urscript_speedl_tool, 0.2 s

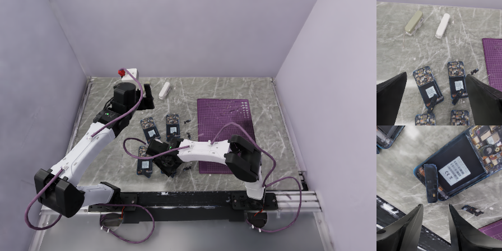R -58 908 317, -22 96 18, 64 0 77, 37. L -180 678 545, 10 40 91, 99 -13 -5, 86. Camera 954, 2 85 52, 100 -3 0

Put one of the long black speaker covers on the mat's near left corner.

speedl(in_tool([-0.001, 0.001, 0.004, 0.01, 0.02, 0.02]), a=5) # right
rq_move(149) # right
speedl(in_tool([0.000, 0.000, 0.000, 0.00, 0.00, 0.00]), a=5) # left
rq_move(0) # left
